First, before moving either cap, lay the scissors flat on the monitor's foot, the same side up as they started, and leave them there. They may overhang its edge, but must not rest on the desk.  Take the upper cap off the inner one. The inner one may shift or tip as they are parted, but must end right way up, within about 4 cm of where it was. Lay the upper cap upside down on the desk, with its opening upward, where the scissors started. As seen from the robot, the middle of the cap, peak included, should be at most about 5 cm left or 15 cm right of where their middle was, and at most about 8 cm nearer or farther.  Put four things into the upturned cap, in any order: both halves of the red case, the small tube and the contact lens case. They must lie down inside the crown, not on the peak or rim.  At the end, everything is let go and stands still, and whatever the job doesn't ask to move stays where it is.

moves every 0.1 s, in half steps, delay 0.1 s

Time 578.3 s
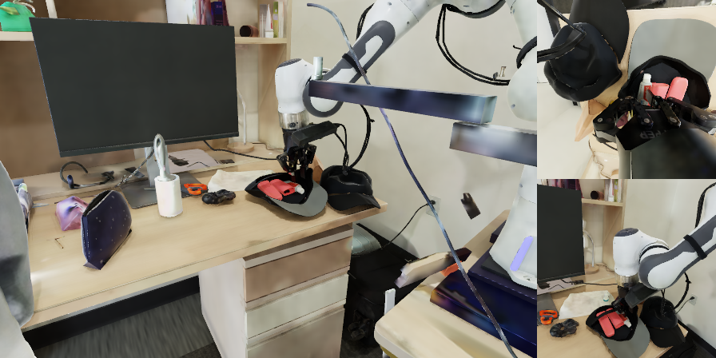C522 R528598496513599510417516447031e609466449

R504498498
R504498498
R504500498
R505500496
R505500496
R502500497
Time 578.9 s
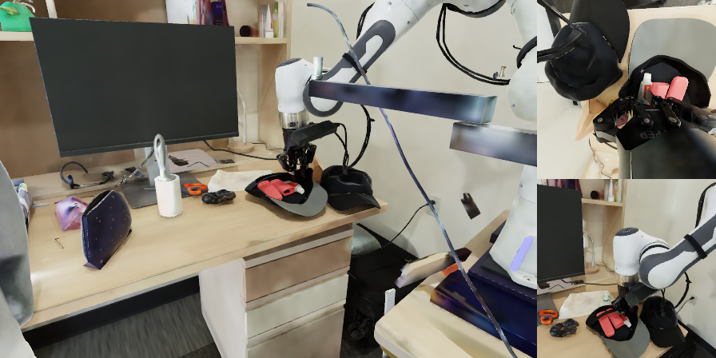C522 R528598496513599511417516447031e609465449

hold
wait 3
R499492497
R501486496
R497466493
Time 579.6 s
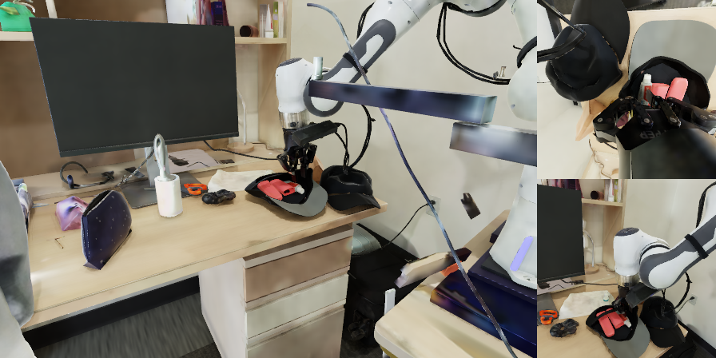C522 R529597496513599511417517447031e610465449

R495448494
R483432503500502500500
R478424514500504500500
R474434538500514500507
